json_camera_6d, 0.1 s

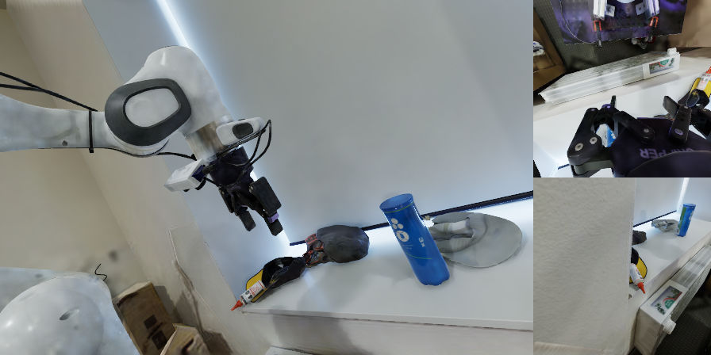R -4 101 489, 44 88 20, -55 9 83, 88. Camera 411, -46 -89 -1
{"arm": {"position": [-0.004, 0.101, 0.489], "rotation": [-0.711, 0.476, -0.517, -0.548, 0.085, 0.832], "gripper": 0.088}}

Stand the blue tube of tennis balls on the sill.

{"arm": {"position": [0.005, 0.103, 0.498], "rotation": [-0.690, 0.437, -0.578, -0.575, 0.155, 0.803], "gripper": 0.088}}
